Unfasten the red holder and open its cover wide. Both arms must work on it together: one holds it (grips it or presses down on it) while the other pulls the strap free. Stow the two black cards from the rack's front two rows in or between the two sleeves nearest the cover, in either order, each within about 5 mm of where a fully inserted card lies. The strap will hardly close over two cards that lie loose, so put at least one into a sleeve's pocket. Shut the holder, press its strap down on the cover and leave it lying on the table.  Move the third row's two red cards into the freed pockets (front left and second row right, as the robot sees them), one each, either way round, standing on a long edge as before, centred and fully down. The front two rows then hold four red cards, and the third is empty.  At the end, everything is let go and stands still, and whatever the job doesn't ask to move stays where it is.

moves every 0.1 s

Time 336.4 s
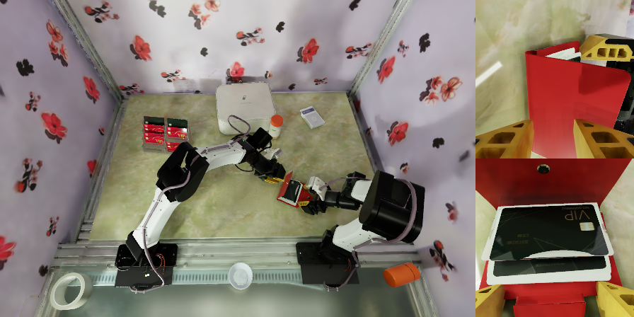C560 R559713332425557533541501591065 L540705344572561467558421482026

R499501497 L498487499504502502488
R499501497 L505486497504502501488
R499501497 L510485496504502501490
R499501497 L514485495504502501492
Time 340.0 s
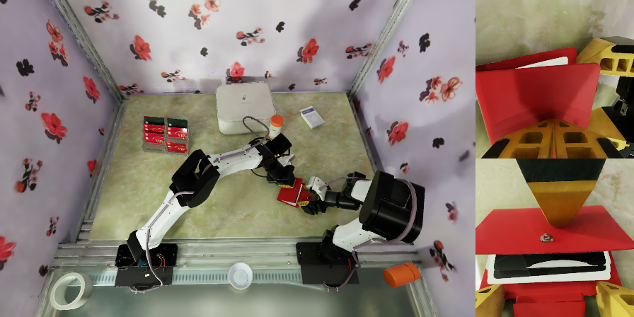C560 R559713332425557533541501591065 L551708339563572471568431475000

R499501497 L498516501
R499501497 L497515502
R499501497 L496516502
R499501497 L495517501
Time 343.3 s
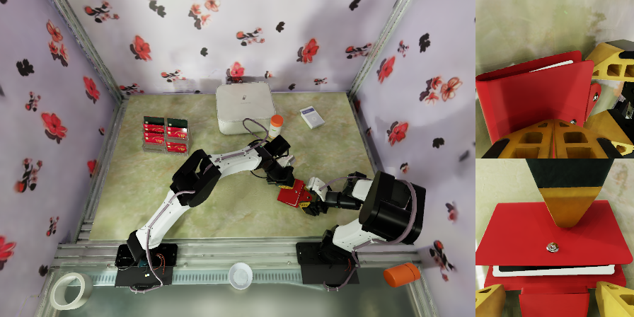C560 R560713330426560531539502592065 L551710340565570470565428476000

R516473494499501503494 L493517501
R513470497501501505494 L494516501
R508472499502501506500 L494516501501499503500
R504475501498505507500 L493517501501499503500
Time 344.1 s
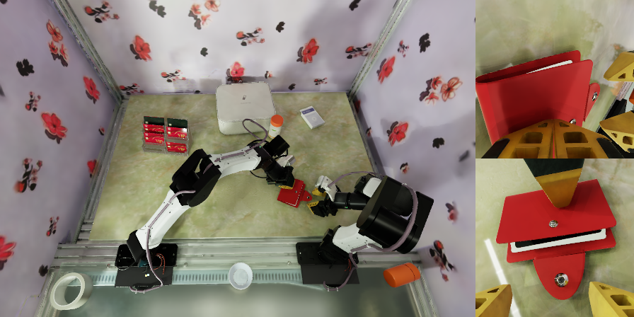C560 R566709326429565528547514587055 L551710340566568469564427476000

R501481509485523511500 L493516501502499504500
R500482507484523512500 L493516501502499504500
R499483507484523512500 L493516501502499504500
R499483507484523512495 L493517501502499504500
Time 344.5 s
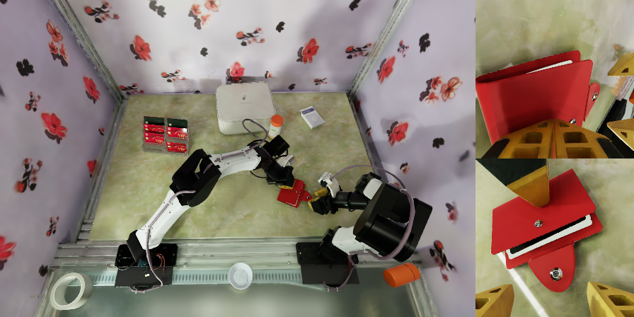C560 R567708327433568531564531570052 L551710340566568469564427476000

R498483506484522512495 L493517501502499504500
R498483506484522512494 L493516501502499504500
R497483506484522511500 L493516501502499504500
R497482507485522511495 L493516501502499504500
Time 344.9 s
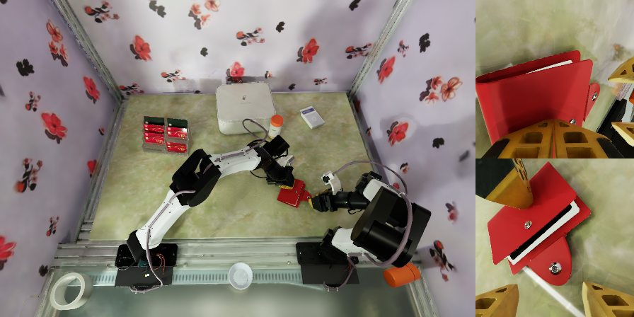C560 R568707326436571530574546549045 L551710340566568469564427476000

R498482508485522511500 L493516501502499504500
R498482508485522511500 L493517501502499504500
R498482509485521510500 L493516501502499504500
R499481510486521510495 L493516501502499504500
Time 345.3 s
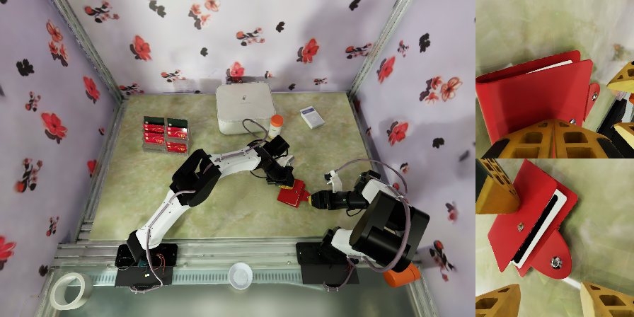C560 R568707325438573528579555528043 L551710340566568469564427476000

R500480511487521509495 L493516501502499504500
R501480511487522509494 L493516501502499504500
R500480511487521509500 L493516501502499504500
R500480511487521509495 L493516501502499504500
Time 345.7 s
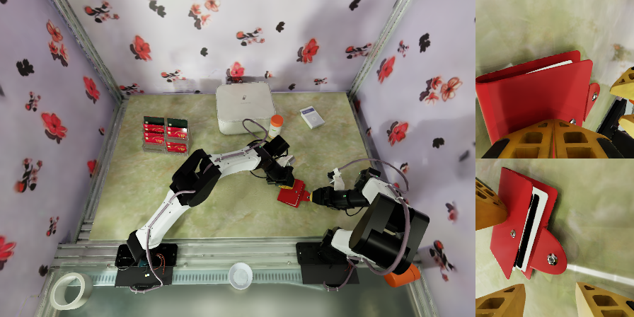C560 R569707326441577526579561499035 L551710340566568469564427476000

R499480511486521509500 L493516501502499504500
R499481511486521509500 L493516501502499504500
R499481511486522509500 L493516501502499504500
R499482510492517508500 L493516501502499504500
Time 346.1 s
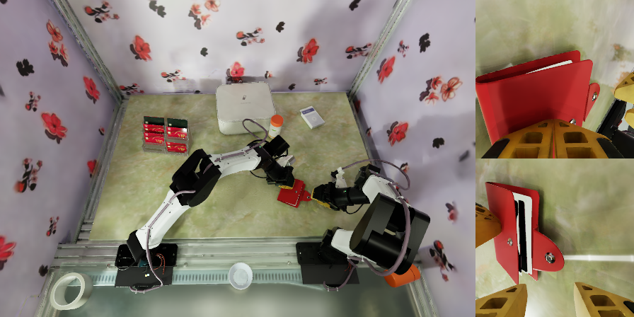C560 R569706326443579523575561474033 L551710340566568469564427476000

R498483510496511507500 L493516501502499504500
R497484510501507506500 L493516501502499504500
R498483511503504506500 L493516501502499504500
R497484512504503505500 L493516501502499504500
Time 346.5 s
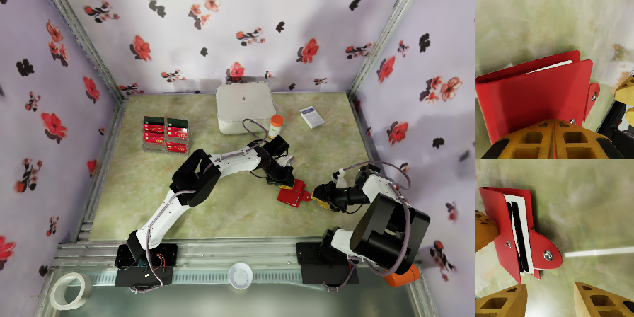C560 R569706325444580522572561467033 L551710340566568469564427476000

R497484512505502505500 L493516501502499504500
R497486511505502505500 L493516501502499504500
R496488508504501505500 L493516501502499504500
R496492505503501504500 L493516501502499504500
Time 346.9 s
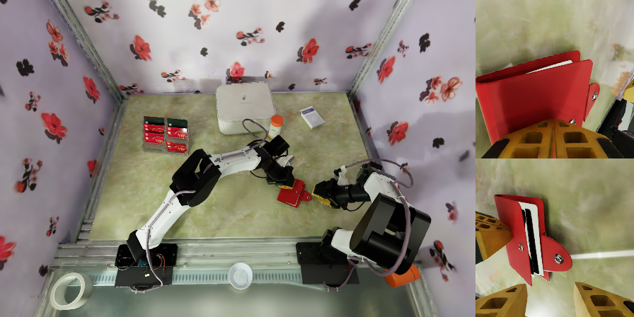C560 R569703328442578525571563467033 L551710340566568469564427476000

R497495503502501503500 L493516501502499504500
R499497501 L493516501502499504500
L493516501502499504500
L493516501502499504500
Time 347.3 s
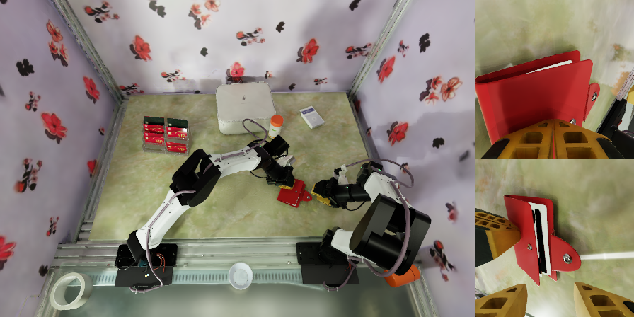C560 R568702328440576526568565467033 L551710340566568469564427476000

L493516501502499504500
L493517501502499504500
R501507501502499501500 L493516501502499504500
R501513501503498504500 L493516501502499504500
R500519501504497505500 L493516501502499504500
R500525501504497506500 L493516501502499504500
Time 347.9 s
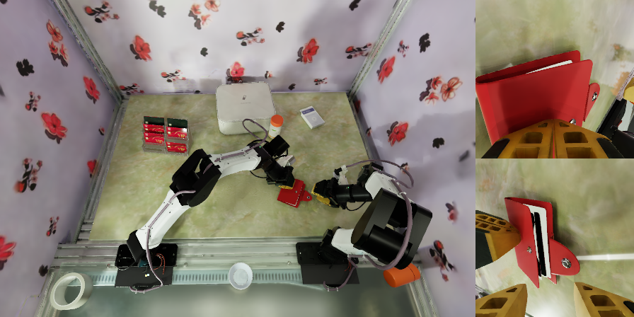C560 R569703329437573527566568469033 L551710340566568469564427476000

R498524500504497504500 L493516501502499504500
R497521500504498502500 L493516501502499504500
R497519500503498501500 L493516501502499504500
R497519500 L493516501502499504500
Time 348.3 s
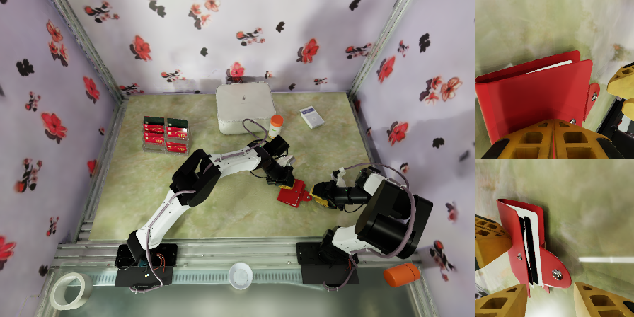C560 R568707330435571528564571471033 L551710340566568469564427476000

R497517499 L493516501502499504500
R497513497 L493516501502499504500
R494510498 L493516501502499504500
R491510498 L493516501502499504500
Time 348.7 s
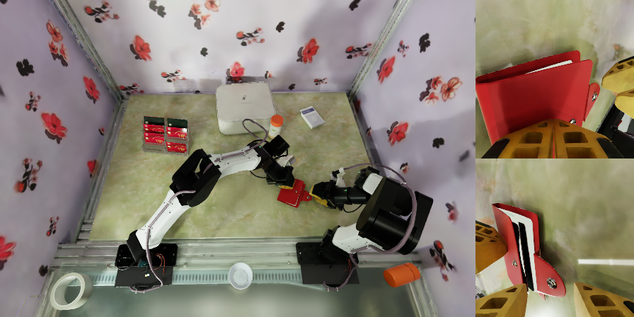C560 R568709330435571529565571472033 L551710340566568469564427476000

R488509498 L493516501502499504500
R487509499 L493517501502499504500
R491508499 L493516501502499504500
R494506499 L493516501502499504500
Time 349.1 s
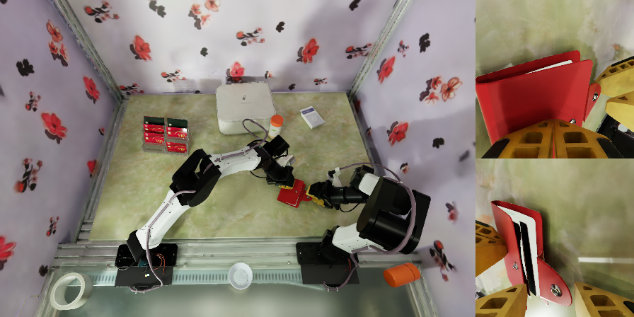C560 R566710331435571527565571472033 L551710340566568469564427476000

R496502498 L493516501502499504500
R495498497 L493516501502499504500
R494495497 L493516501502499504500
R493493497 L493516501502499504500
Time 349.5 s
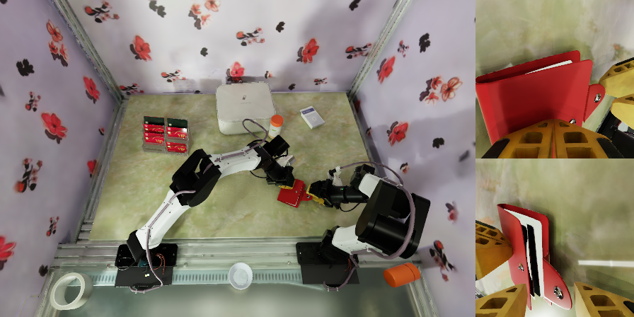C560 R566708331436571529565571473033 L551710340566568469564427476000

R491492497 L493517501502499504500
R489491498 L493516501502499504500
R488491501 L493516501502499504500
R487491503 L493516501502499504500
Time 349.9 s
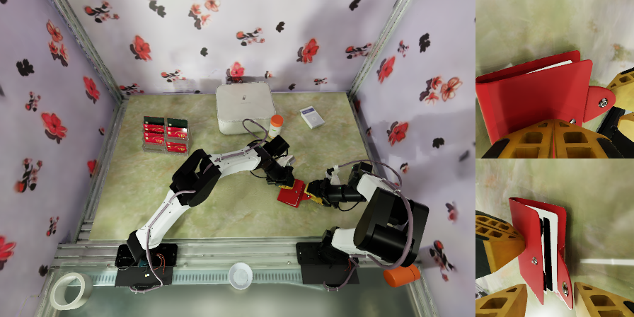C560 R563705331435571528565571473033 L551710339566568469564427476000

R489493504 L493516501502499504500
R490495505 L493516501502499504500
R492496506 L493516501502499504500
R494497506 L493516501502499504500
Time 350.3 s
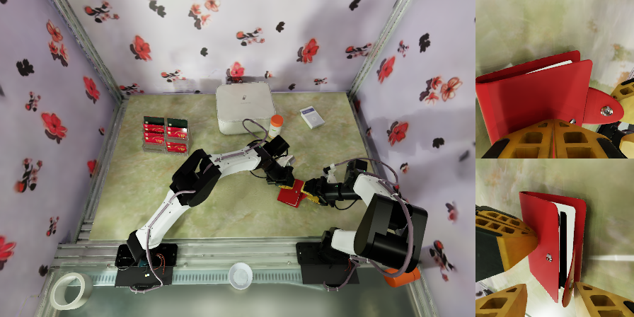C560 R559704331434571526564571471033 L551710339566568469564427476000

R498498506 L493516501502499504500
R500499507 L493516501502499504500
R501500507503501499500 L493516501502499504500
R501500507503500499500 L493516501502499504500
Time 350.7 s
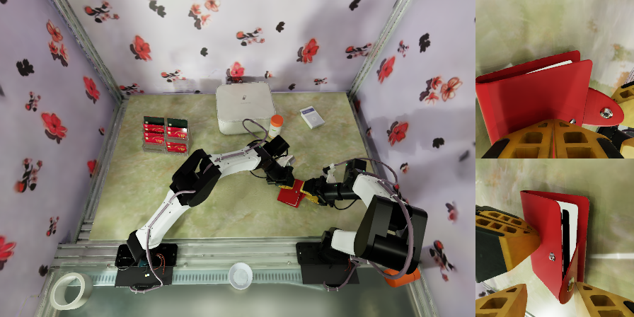C560 R559704331434571526564571469033 L551710339566568469564427476000

R501500507504500499500 L493516501502499504500
R501500506504500499500 L493516501502499504500
R501500504 L493516501502499504500
R500500502 L493516501502499504500
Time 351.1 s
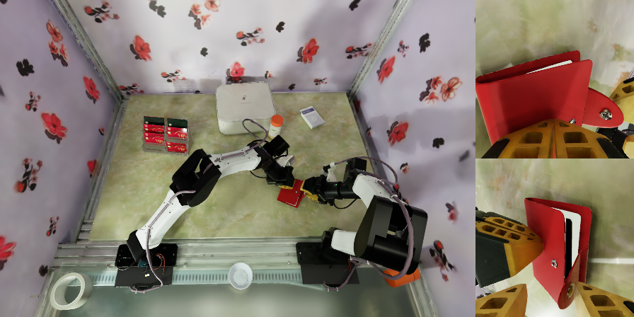C560 R559703333435570528564571471033 L551710339566568469564427476000

L493516501502499504500
R499501499 L493516501502499504500
R499501498 L493516501502499504500
R499501498 L493516501502499504500
R499501497 L493516501502499504500
R499502498 L493516501502499504500
R499502498 L493516501502499504500
R499502498 L493516501502499504500
R499502497 L493516501502499504500
R499502497 L493516501502499504500
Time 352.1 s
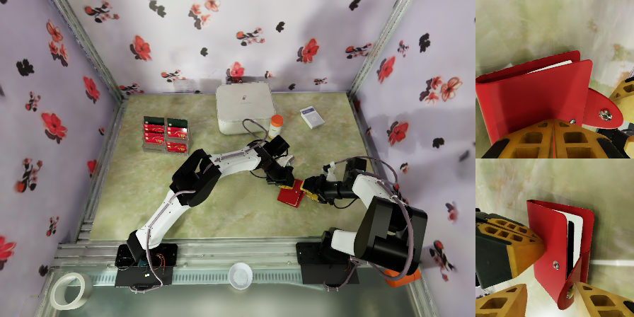C560 R559703333435570529564571472033 L551710339566568469564427476000

R500501498 L493516501502499504500
L493516501502499504500
L493516501502499504500
L493516501502499504500
R496500500 L493516501502499504500
R493500502 L493516501502499504500
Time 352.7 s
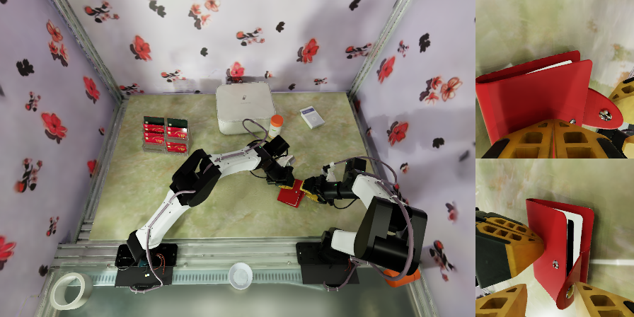C560 R558703333435570528564571472033 L551710339566568469564427476000

R490501503499499500500 L493516501502499504500
R490501505 L493516501502499504500
R491502506 L493517501502499504500
R491503507 L493516501502499504500
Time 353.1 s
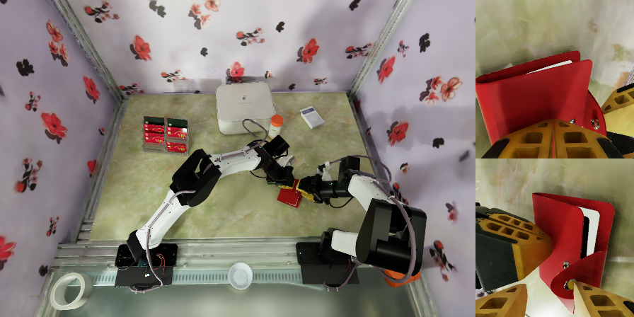C560 R555704333434570526564571472033 L551710339566568469564427476000

R493505505501502501495 L493516501502499504500
R496506504502502503495 L493516501502499504500
R499507504503501505494 L493516501502499504500
R499508503503501505494 L493516501502499504500
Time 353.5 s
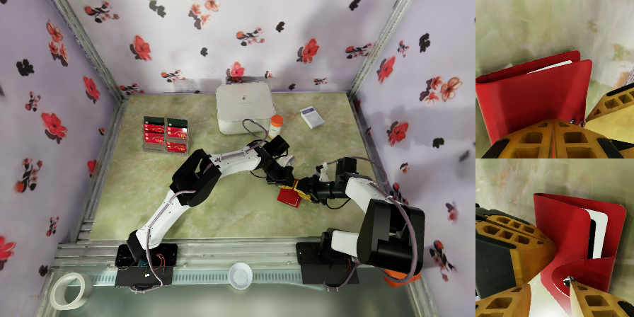C560 R553705333432568527562573472026 L551710339566568469564427476000

R500510503502500505494 L493516501502499504500
R503510503503500504494 L493516501502499504500
R503510504503500503494 L493516501502499504500
R502511504503500501494 L493516501502499505500
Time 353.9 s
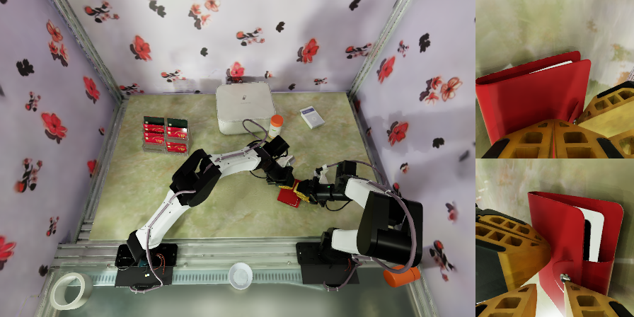C560 R553707333429565528558576472018 L552710339567568469563427476000

R503512504503499499494 L493515501502499505500
R504512503502499499494 L493515501502499505500
R506515501501500498495 L493515501502499505500
R507517500501500497495 L493515501501499505500
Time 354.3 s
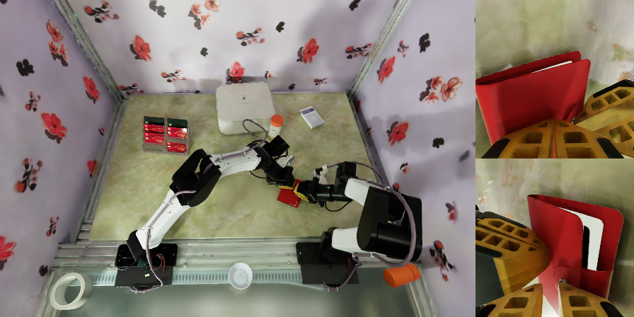C560 R553708334427562529556579473008 L552710339567568469563427476000

R506516500501499496495 L493515501501499505500
R506515500501499496495 L493515501502499505500
R506513501501499495500 L493515501502499505500
R506513500500499495500 L493515501502499505500
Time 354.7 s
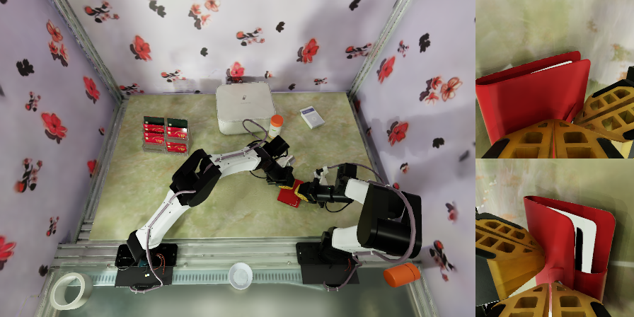C560 R553709334426561530555579473000 L552710339567568469563427476000

R506506500500500495500 L493515501501499505500
R506500500500500495500 L493515501501499505500
R507491500498500492515 L493515501502499505500
R509483500498500489515 L493515501502499505500
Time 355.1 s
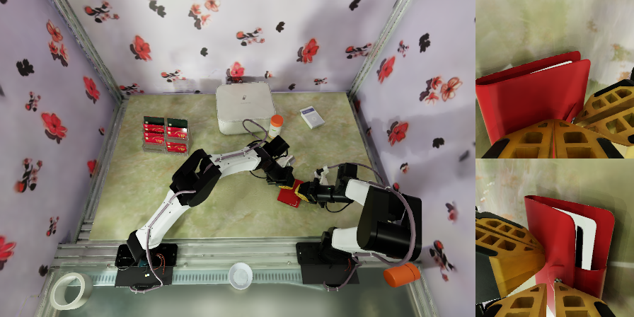C560 R553708334428562530557578474009 L552710339567568469563427476000

R510474500496500486536 L493515501501499505500
R510471499493500484526 L493515501501499505500
R508481497491501487513 L493515501501499505500
R507492494491501491500 L493515501502499505500
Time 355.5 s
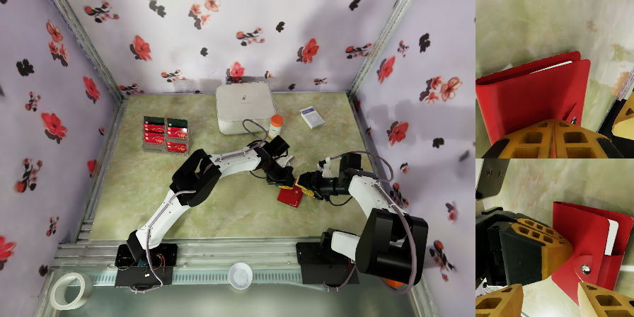C560 R554699335435570530565572476039 L552710339567568469563427476000

R506502493491502494500 L493515501502499505500
R506502496494502496500 L493515501501499505500
R506500501497501496500 L493515501501499505500
R505499502498501496500 L493515501502499505500
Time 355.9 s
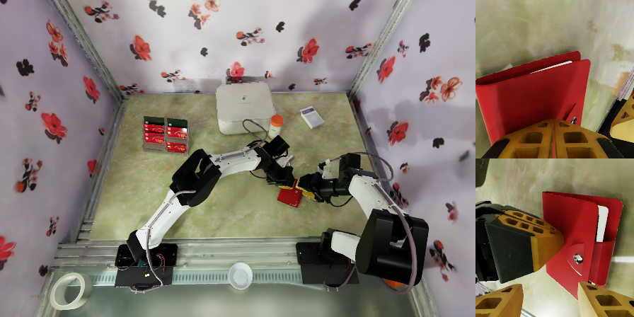C560 R555700333436572527567569471039 L552710339567568469563427476000

R505498503499501497500 L493515501501499505500
R503499502 L493515501501499505500
L493515501501499505500
L493515501502499505500
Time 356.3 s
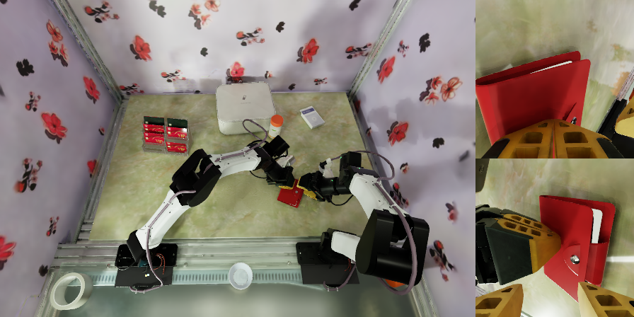C560 R556700333438574526568567470039 L552710339567568469563427476000

L493515501501499505500
L493515501501499505500
L493515501501499505500
L493511502501499505500
L493507501501499505500
L493503502501499505500
L494499502502499505500
L494494503502499505500
L493489503502499504500
L492483504501499504500
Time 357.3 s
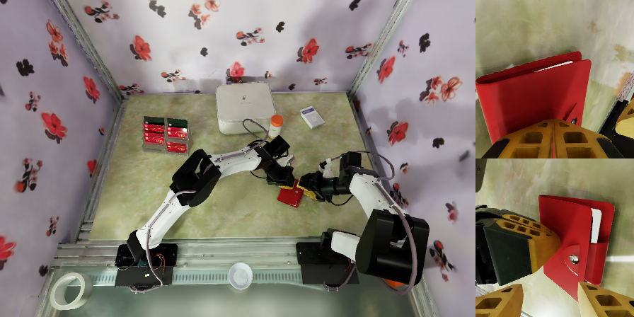C560 R556700333438574526568567470039 L552710340566569470564428475000

L491477503501499503500
L492477502
L494478501
L494478500
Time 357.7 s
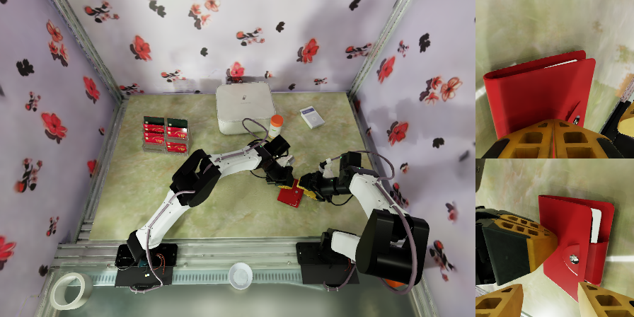C560 R556700333438574526568567470039 L551710340564571470567429476000

L495478501
L495478500
L497478501
L501479502502501497500
